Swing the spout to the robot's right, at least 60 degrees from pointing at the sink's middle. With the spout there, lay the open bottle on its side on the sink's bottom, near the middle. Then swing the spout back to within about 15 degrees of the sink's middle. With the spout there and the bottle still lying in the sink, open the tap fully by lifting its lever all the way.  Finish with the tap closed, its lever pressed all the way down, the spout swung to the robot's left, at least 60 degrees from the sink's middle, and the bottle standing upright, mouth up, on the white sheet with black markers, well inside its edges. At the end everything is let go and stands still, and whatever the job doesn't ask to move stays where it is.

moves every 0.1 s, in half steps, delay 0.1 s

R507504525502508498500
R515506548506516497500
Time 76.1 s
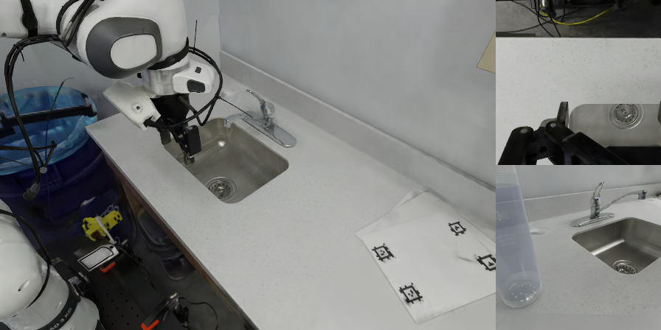C543 R460616380495600497432499574088e379528299

R531512592513530493500
R539518627517540494500
R547522652519546494500
R552526664519550494500
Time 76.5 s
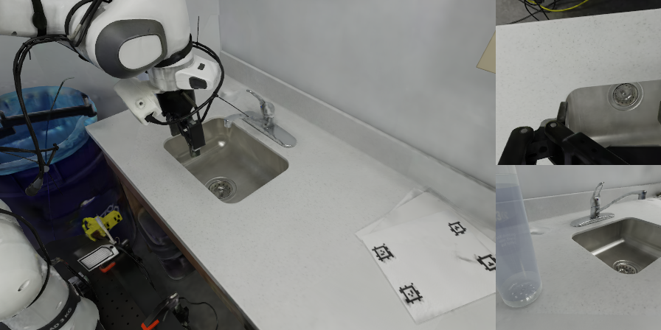C543 R464618393500600505445496583088e384527305

R555528669519552494500
R557528669521554494500
R559528667521554494500
R559526665523554494500
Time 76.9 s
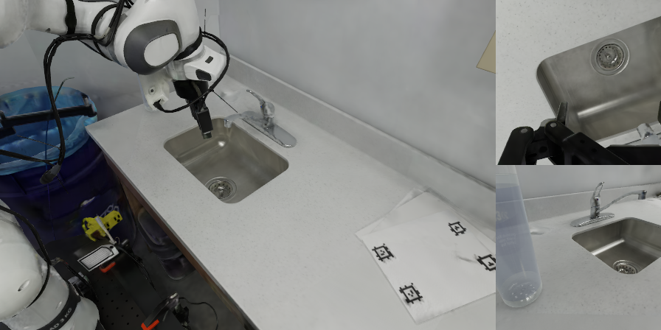C543 R471622417508599514467489594088e394525318

R558548641519546496500
R554570616515540495500
R545596573508526497500
R534610540504516498500
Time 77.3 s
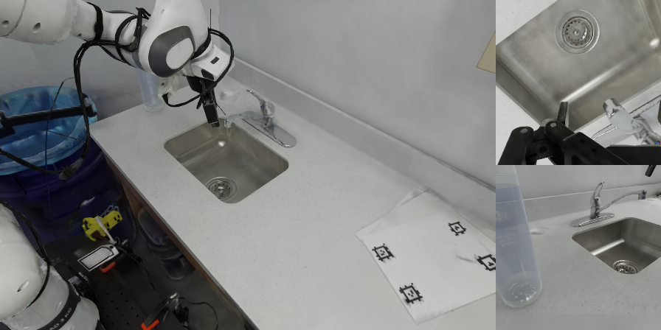C543 R477630435513597521486481597088e404526329

R542590502502510498500
R551564475500508498500
R566532444500518498500
R576512421502526498500
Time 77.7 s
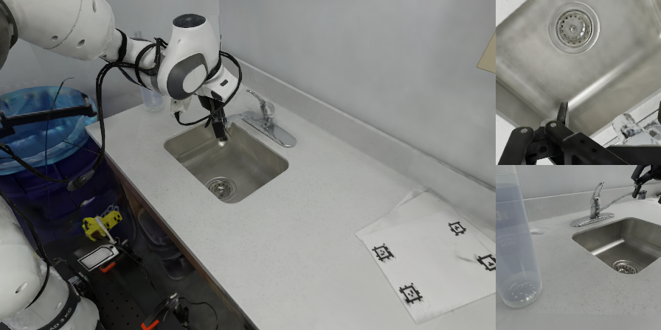C543 R484643433513597520492481598088e412528335

R589502415502534498500
R596498411504540500500
R604496422504544500500
R609498435506546501500
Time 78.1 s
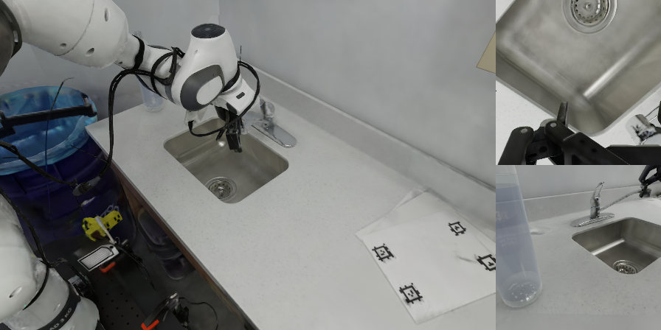C543 R496643423516597518507480598088e414529335

R619498458506548503500
R627500479506548503500
R629504501506544505500
R625508515506542505500
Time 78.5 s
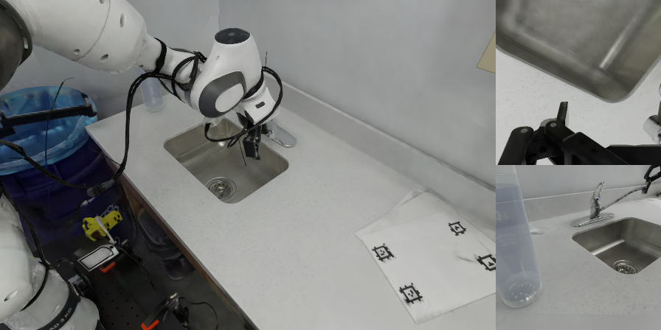C543 R514642418519596518531476592088e420531337

R612508524503536506500
R600508526503534506500
R570506519501524506500
R545504513500516504500
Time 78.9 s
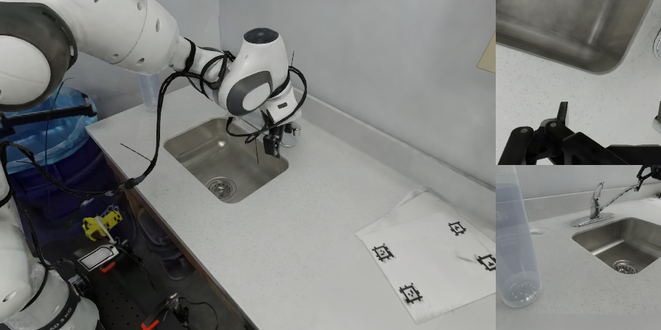C543 R526643421520596518544475586088e427535341

R505494494498508504500
R474482479498506504500
R430470481501504510500
R391460483504504517500
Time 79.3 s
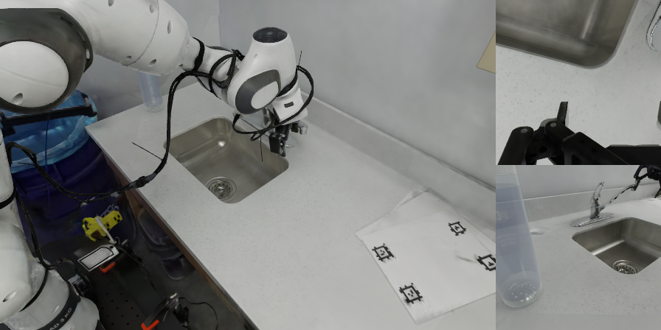C543 R527643421520596517546475585088e428535341

R357462520513504529500
R340470552520504542500
R337478578525502549500
R346486589527500551500
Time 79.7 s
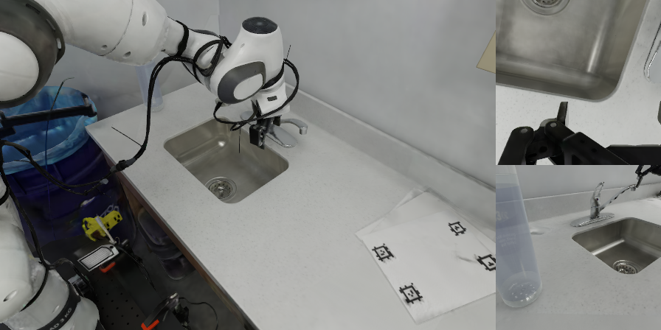C543 R507638429504597525553476582088e423532339

R354492592527500553500
R360492594529498553500
R365490599529498553500
R369492605529498553500
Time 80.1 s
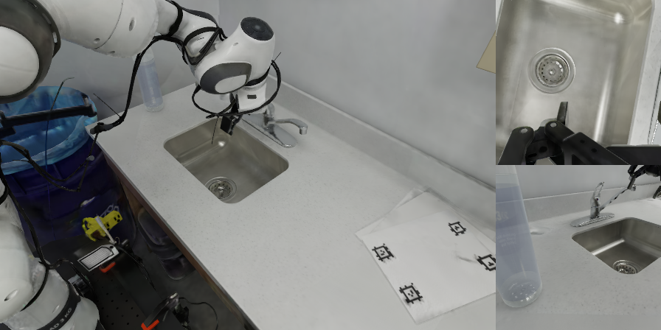C543 R486637443479590539559480578088e421532340

R372492610529498553500
R374494614531500553500
R374494614531500553500
R376494614531500553500
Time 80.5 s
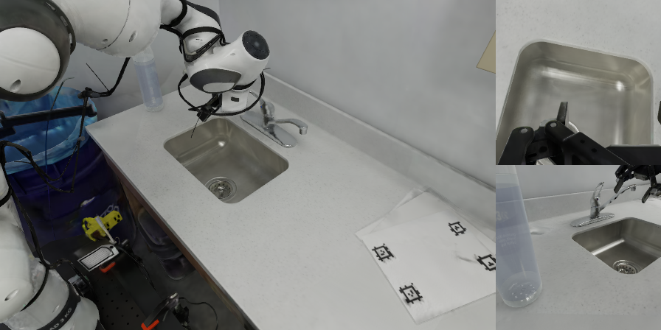C543 R466636458458575551565485575088e423535344

R376492612531500553500
R378490614531500553500
R378490614531500553500
R380488614531500553500
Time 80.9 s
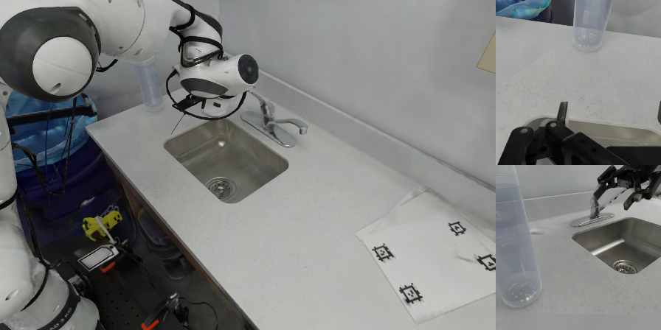C543 R446636474441553560568493573088e427539350

R384492613529500549500
R388494611527502547500
R410502595521502532500
R429506581514500522500
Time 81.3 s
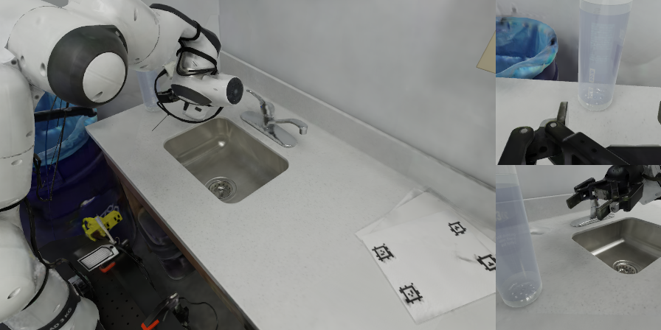C543 R428636489431531566569500572088e432545357

R462504554509502511500
R488498535506502505500
R504496521
R509494513
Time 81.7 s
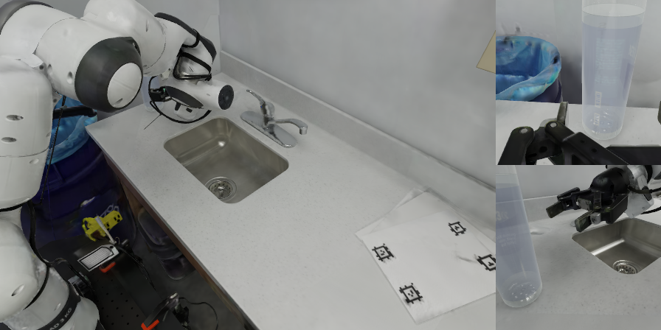C543 R422637495429526566568501573088e433550362

R507496511
R505498509
R503500506
R504502504
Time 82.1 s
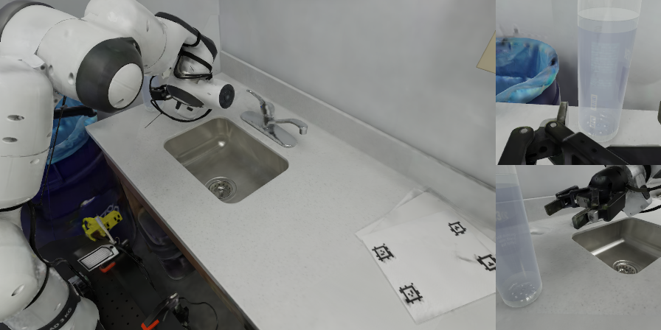C543 R423636496430526567569500572088e433550362

R502504504
hold
hold
hold
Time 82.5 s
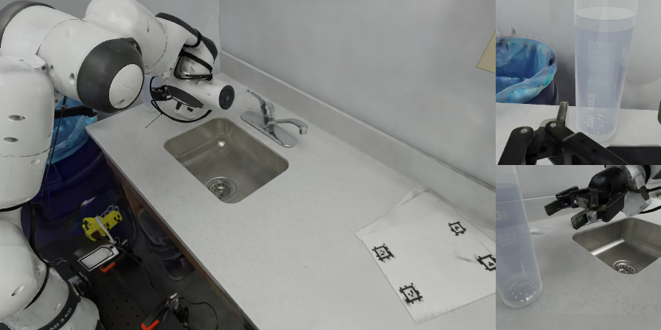C543 R423636496430526567569500572088e433550362

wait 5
R484506514
R469512531
R446520553
R431526569
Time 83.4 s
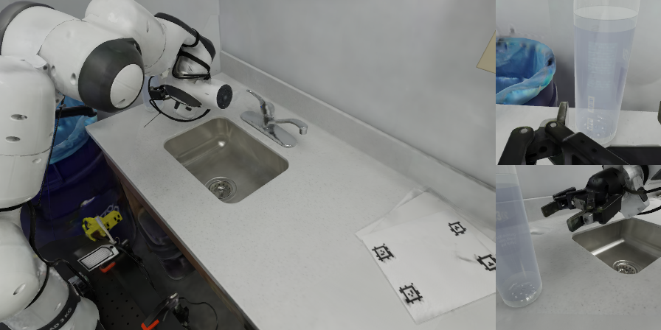C543 R420637499431526567569500572088e433552365

R430528573
R437528570
R452522557
R465518549
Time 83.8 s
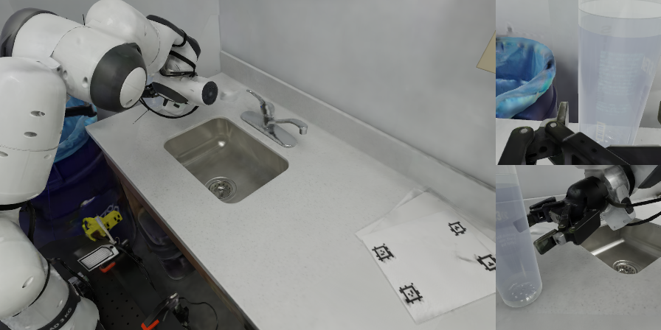C543 R408642508430527566569500572088e431556371

R472514541
R474510538
R483506526
R490502517
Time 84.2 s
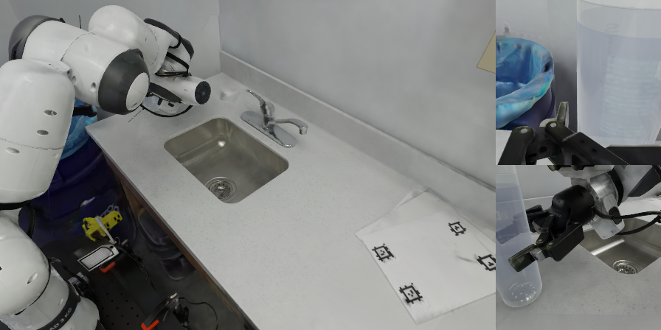C543 R404644513430526567569500572088e430560374

R499500510
R503498506
R504498502
hold
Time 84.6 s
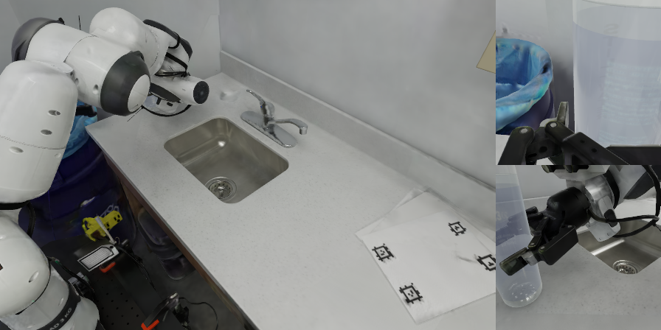C543 R403644515430526567569500572088e430561375

hold
hold
hold
R500498498500502502460
R500498498500502502460
